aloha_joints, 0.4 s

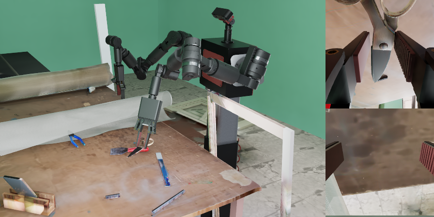R joints -70 61 125 -111 45 143 16, 428 -439 108, -4 -1 -100, 2 -100 1, 86. L joints -26 54 28 -108 -87 75 32, 508 272 108, 34 29 -90, -77 63 -9, 31. Camera 940 1736 842, -32 -88 -34, -94 34 0
[-0.457, 0.934, 0.482, -1.891, -1.512, 1.306, 0.553, 0.36, -1.229, 1.058, 2.176, -1.940, 0.791, 2.502, 0.271, 1.00]

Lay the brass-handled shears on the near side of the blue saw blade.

[-0.435, 0.935, 0.481, -1.922, -1.717, 1.316, 0.136, 0.00, -1.231, 1.061, 2.172, -1.940, 0.790, 2.500, 0.272, 1.00]
